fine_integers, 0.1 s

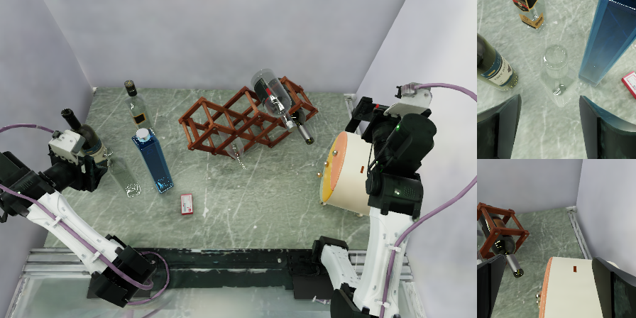R 262 -365 422, 97 -22 -11, -22 -97 -1, 87. L 200 350 269, 86 -32 -40, -38 -92 -6, 59. Camera -191 -10 947, 52 -4 -85, 0 -100 4
26211,-36511,42227,22229,-2568,19910,8660,20031,35034,26927,24485,-5285,16157,5897

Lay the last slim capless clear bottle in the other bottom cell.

26176,-36486,42268,22222,-2555,19974,8656,20225,34420,26238,23733,-4937,15899,5840
